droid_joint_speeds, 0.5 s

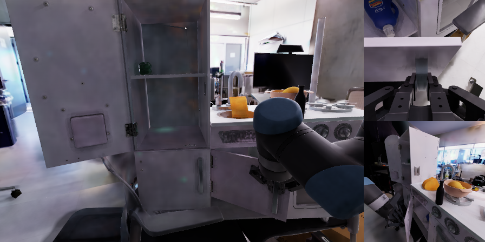R joints -180 -48 126 -191 -116 45, 542 23 -159, 35 -44 -83, -78 -63 0, 13. Camera 198 399 152, 92 -30 -24, -32 -95 -4

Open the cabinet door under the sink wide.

[0.31, -0.08, -0.19, 0.81, -0.22, 1.04, 1.00]
